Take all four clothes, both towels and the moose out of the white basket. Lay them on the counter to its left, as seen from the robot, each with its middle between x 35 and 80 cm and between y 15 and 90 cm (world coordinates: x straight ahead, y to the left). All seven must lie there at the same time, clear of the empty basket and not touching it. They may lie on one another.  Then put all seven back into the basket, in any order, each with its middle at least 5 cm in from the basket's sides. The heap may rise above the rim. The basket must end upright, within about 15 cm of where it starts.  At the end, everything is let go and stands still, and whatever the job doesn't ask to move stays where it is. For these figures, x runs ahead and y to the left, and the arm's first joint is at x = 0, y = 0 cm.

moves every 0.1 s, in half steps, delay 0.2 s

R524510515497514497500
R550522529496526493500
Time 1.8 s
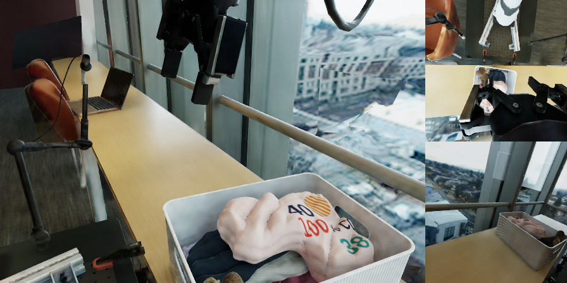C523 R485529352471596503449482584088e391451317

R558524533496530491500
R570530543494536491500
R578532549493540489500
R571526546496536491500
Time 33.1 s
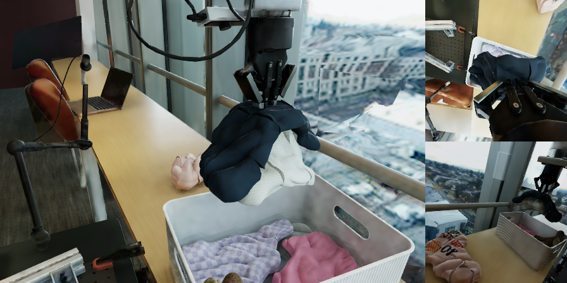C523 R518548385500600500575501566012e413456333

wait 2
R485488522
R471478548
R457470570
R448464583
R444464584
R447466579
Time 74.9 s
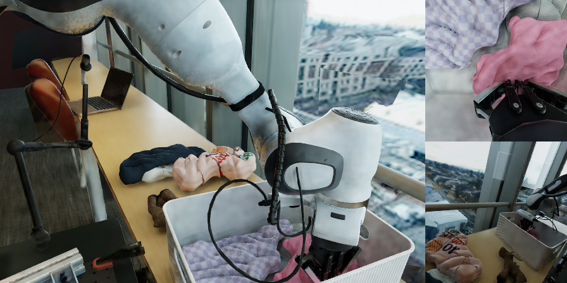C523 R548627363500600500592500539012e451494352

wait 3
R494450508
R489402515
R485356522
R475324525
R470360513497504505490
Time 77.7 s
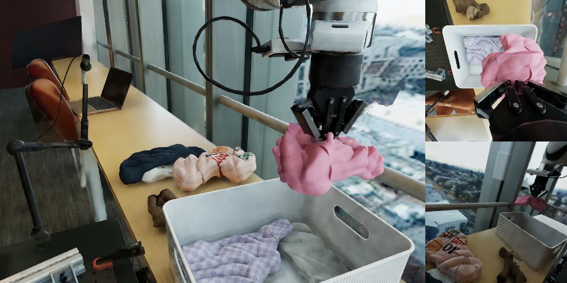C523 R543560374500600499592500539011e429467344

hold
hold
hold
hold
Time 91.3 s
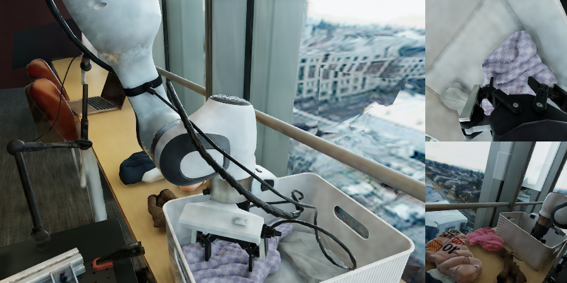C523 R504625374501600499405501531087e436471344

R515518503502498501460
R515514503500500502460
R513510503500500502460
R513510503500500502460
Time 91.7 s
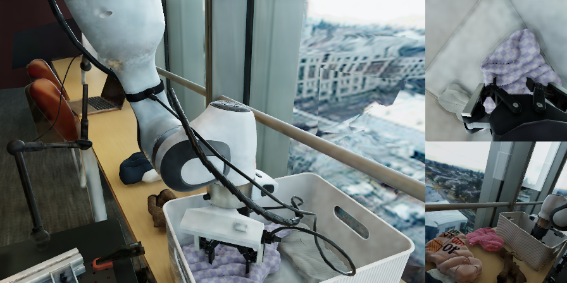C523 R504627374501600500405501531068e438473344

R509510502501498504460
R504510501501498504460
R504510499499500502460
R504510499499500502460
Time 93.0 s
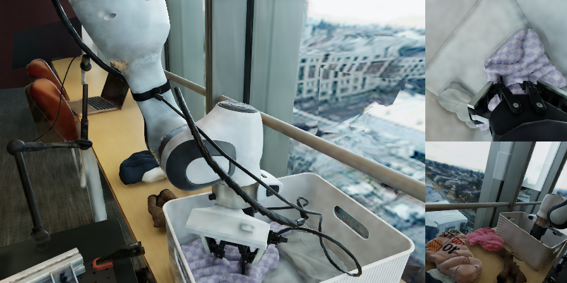C523 R506627375499600500405499531043e438473344

R501350498
R494344493
R491344490
R494332491
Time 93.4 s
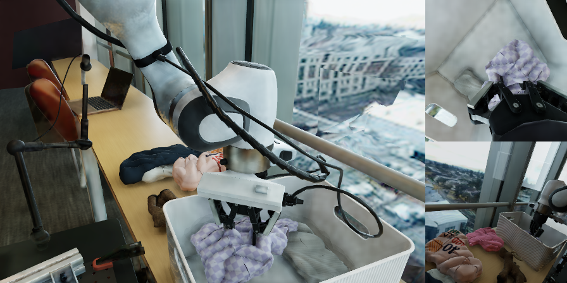C523 R511609377499600501405499531043e431466340

R498318492
R495360489
R495358487
R496358484
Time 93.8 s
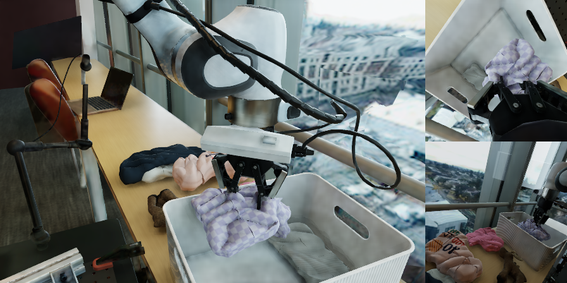C523 R512588379499600502405498531043e422460335

R499364486495500497490
R501372485495500497490
R496410483495500497490
R491446482493500498490
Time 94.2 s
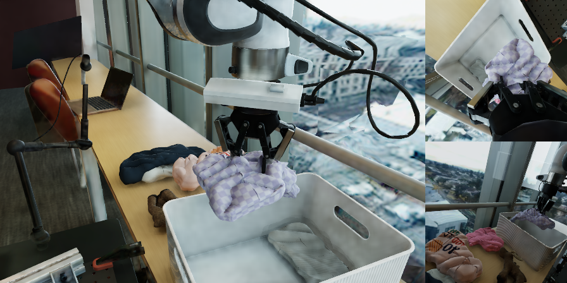C523 R513570379499600503405498531043e415456332

R489472480493500498490
R489484480493500498490
R489486482493500498490
R489486482493500498490
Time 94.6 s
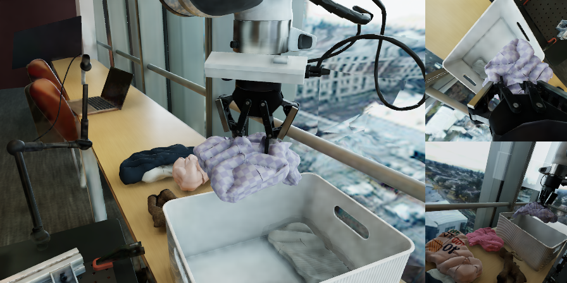C523 R514563380499600503405498530043e412455330

R490486484495502497490
R489486490
R490490494
R491496498
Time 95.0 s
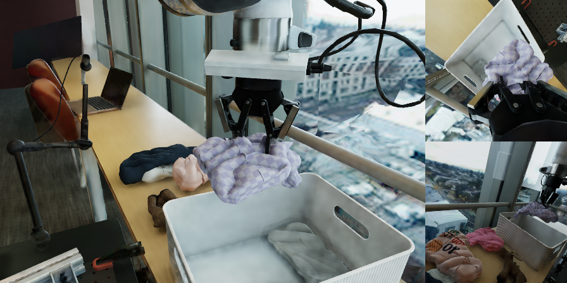C523 R514562378499600501404499530043e412455330

R494500499
R498504500
R502504500
R504504501
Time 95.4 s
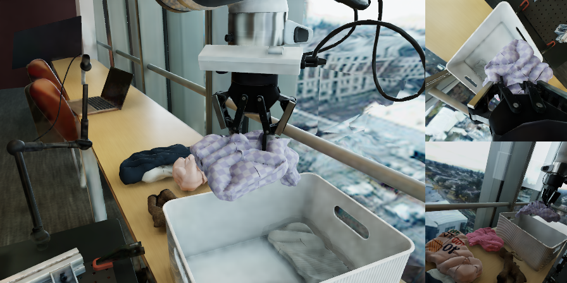C523 R512560377500600500405500531043e410454329

R504502501
R505502503
R505502503
R505502503
R505502503
R505502503
R493500531500498500490
R479500557502496500490
R468500582
R461500594503494497490
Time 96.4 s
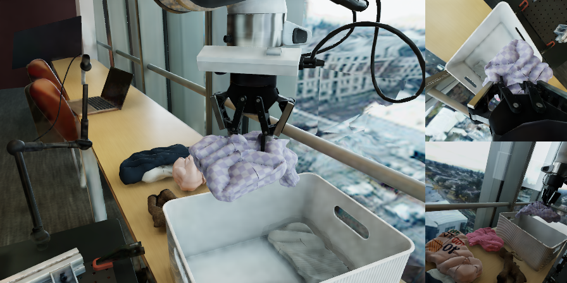C523 R511561378500600500405500531043e409454329

R460500596503494497490
R461500594504496499490
R462502590504496499490
R464502589
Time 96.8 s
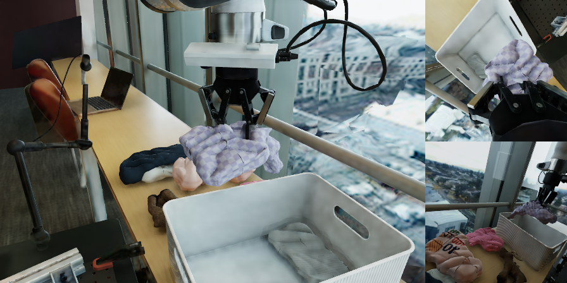C523 R505560391501600501404501527043e408454331

R467502591504496499490
R467502594504496499490
R468502596504496499490
R468502598504496501490
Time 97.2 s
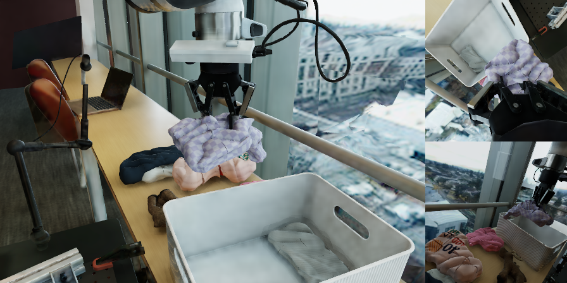C523 R498560404502600503403501525043e407454333

R468502598504496501490
R470502598504496501490
R470502598504496499490
R470502598504496499490
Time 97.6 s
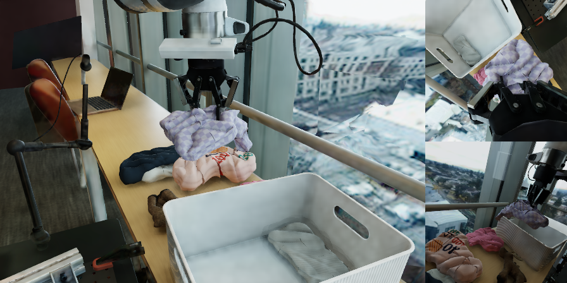C523 R492560417503600504403502522043e408455336

R471502600
R470502598502496500490
R471504600502496500490
R471504600502494500490
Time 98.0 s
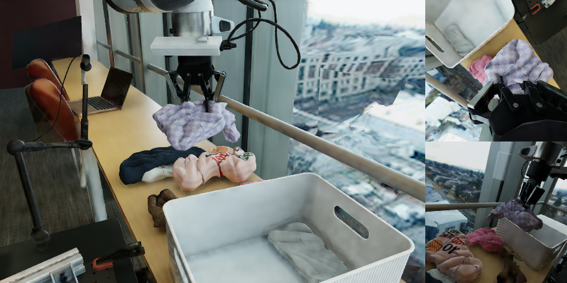C523 R485560431503600506402502520043e409457340

R471504600
R471504600502496501490
R471504600502496501490
R470504598502496501490
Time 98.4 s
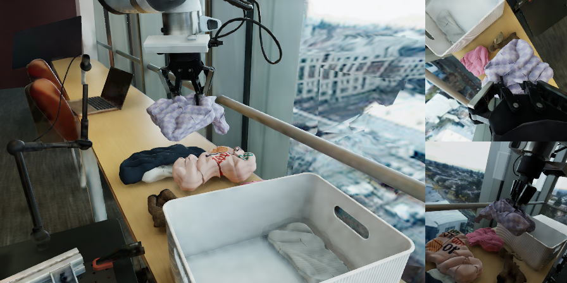C523 R480560442504600508402503517043e410458345

R470504598502496500490
R468502598502496500490
R468502596500496502490
R468504596500494502490
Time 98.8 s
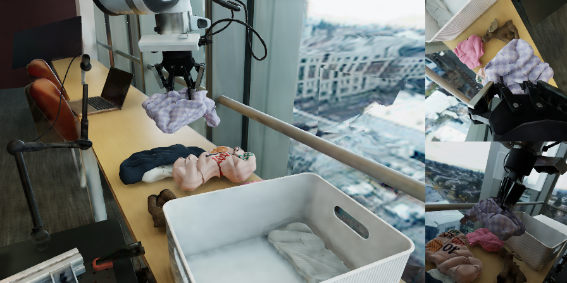C523 R473560458505599510401503514043e412462351

R468504596500494502490
R469506594500494502490
R467510594500494502490
R467516594500492502490
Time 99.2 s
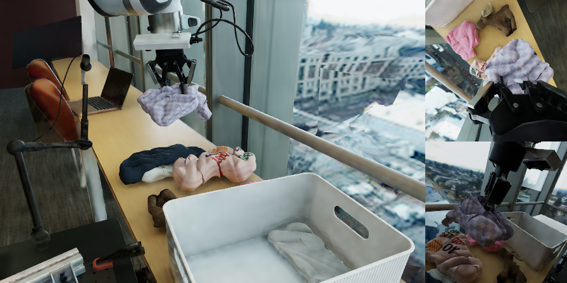C523 R467560472506599513401504511043e413465358

R467520594500492500490
R470534590497494503490
R471546585495496503490
R475554582491500504490
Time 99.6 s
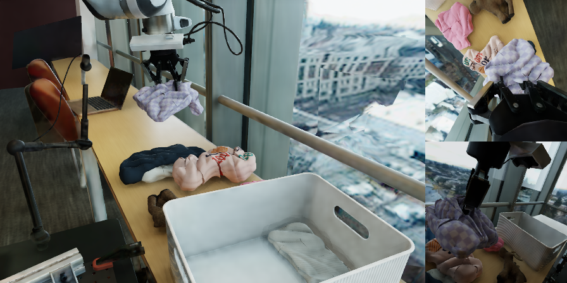C523 R461561485506599516400505507043e415471365

R479568575491500504490
R484578568491502504490
R490586560491502506490
R496594544491502504490
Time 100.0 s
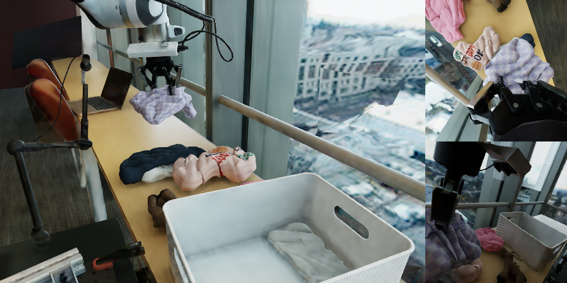C523 R455568496505599514400505505043e416480375

R502598534491502504490
R506600525491502504490
R508600517491502504490
R509600510490502502490
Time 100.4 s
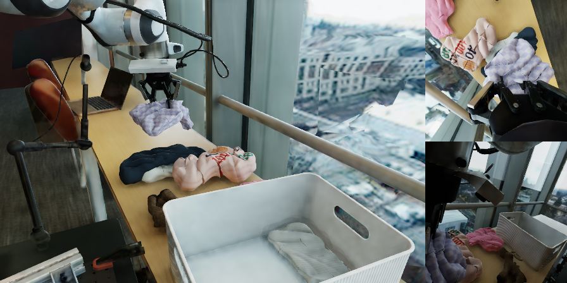C523 R452582502504599511400503504043e417490382

R510602506490502502490
R510598506490502502490
R510588506492504502490
R512576505494504501490
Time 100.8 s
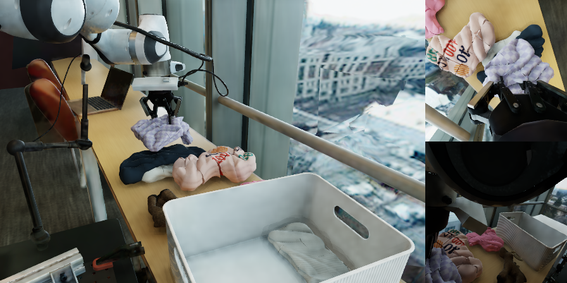C523 R452596503502600507400502504043e418499387

R511564503494502501490
R511552503
R511536503
R511530502
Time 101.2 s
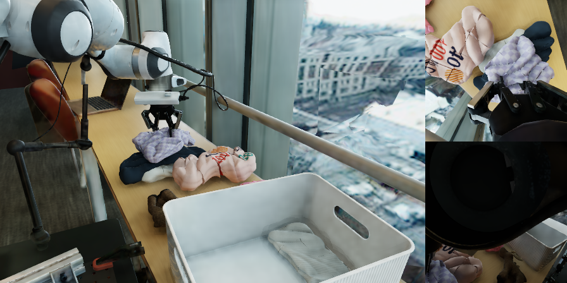C523 R452607504502600504400501504043e418507390

R508528500
R508528498
R508530498
R510532498
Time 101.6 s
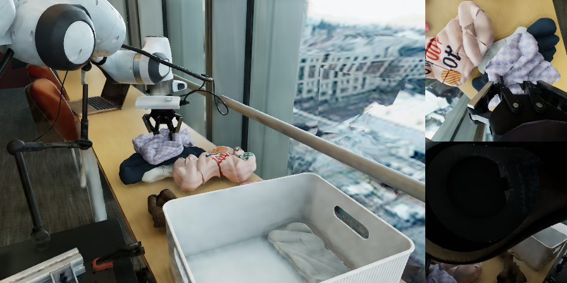C523 R452610504501600504400501505043e418510391

R510534498
R510532498
R510526498498502500528
R508520498498502500528
